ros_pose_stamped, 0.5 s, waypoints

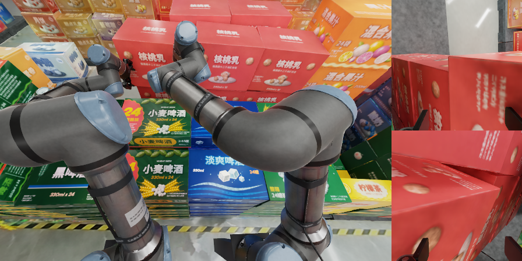R 820 42 1184, 58 15 -80, -77 -20 -60, 88. L 853 312 1093, 60 -7 -80, 79 -10 60, 87. Camera 90 -10 1671, 56 -4 -83, -4 -100 2
right_pose: {position: {x: 0.8202, y: 0.0416, z: 1.1837}, orientation: {x: -0.749, y: 0.581, z: -0.192, w: 0.252}}
right_gripper: {position: 0.0876}
left_pose: {position: {x: 0.8535, y: 0.3118, z: 1.0935}, orientation: {x: 0.711, y: 0.628, z: 0.210, w: 0.236}}
left_gripper: {position: 0.0874}

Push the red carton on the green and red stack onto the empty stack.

right_pose: {position: {x: 0.8273, y: 0.0371, z: 1.1821}, orientation: {x: -0.749, y: 0.582, z: -0.193, w: 0.251}}
left_pose: {position: {x: 0.8550, y: 0.3095, z: 1.0935}, orientation: {x: 0.711, y: 0.628, z: 0.210, w: 0.237}}
left_gripper: {position: 0.0876}
